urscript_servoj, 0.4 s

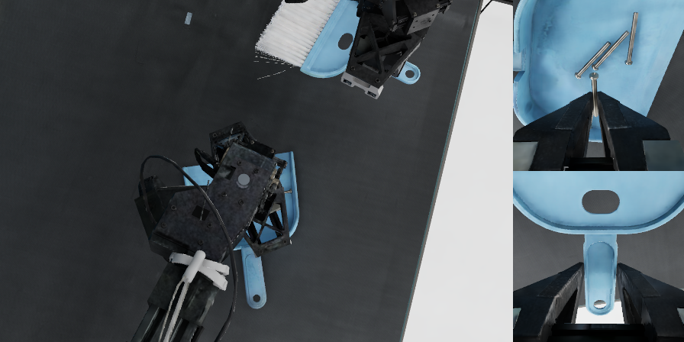R joints 40 -7 40 6 53 139, -194 -253 93, -9 2 -100, -24 -97 0, 24. L joints -9 39 -20 0 73 -136, -82 -40 44, 1 3 -100, 61 -79 -2, 2. Camera -109 8 693, 5 -13 -99, -96 -27 -1
servoj([0.6914, -0.1292, 0.7031, 0.0990, 0.9186, 2.4343]) # right
rq_move(165) # right
servoj([-0.1570, 0.6861, -0.3498, -0.0021, 1.2662, -2.3779]) # left
rq_move(249) # left

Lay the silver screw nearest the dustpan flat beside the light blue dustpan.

rq_move(255) # right
servoj([-0.1553, 0.6586, -0.3567, -0.0018, 1.2623, -2.3765]) # left
rq_move(255) # left
